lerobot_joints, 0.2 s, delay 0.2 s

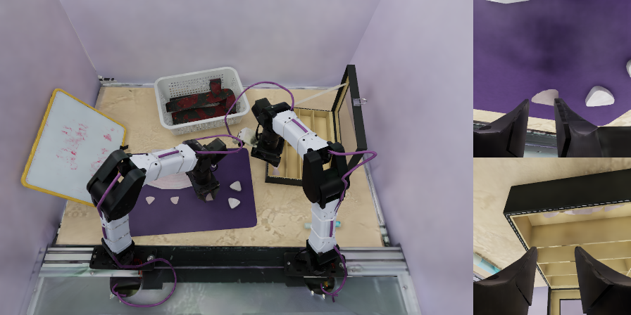R joints 25 116 96 -69 0 -53, 346 -181 92, -1 -1 -100, 98 -22 0, 41. L joints -44 107 72 -53 0 -73, 211 50 47, 2 -3 -100, 47 -88 3, 26. Camera -158 -18 990, 49 -2 -87, 3 -100 4
{"right_j1.pos": 24.6, "right_j2.pos": 115.9, "right_j3.pos": 95.6, "right_j4.pos": -68.9, "right_j5.pos": 0.4, "right_j6.pos": -53.1, "right_grip.pos": 46, "left_j1.pos": -44.1, "left_j2.pos": 106.5, "left_j3.pos": 71.5, "left_j4.pos": -52.6, "left_j5.pos": -0.1, "left_j6.pos": -73.0, "left_grip.pos": 29}

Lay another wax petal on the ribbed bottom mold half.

{"right_j1.pos": 22.2, "right_j2.pos": 125.4, "right_j3.pos": 110.5, "right_j4.pos": -74.7, "right_j5.pos": 0.5, "right_j6.pos": -33.9, "right_grip.pos": 69, "left_j1.pos": -53.6, "left_j2.pos": 122.2, "left_j3.pos": 95.3, "left_j4.pos": -63.4, "left_j5.pos": -0.6, "left_j6.pos": -75.8, "left_grip.pos": 21}
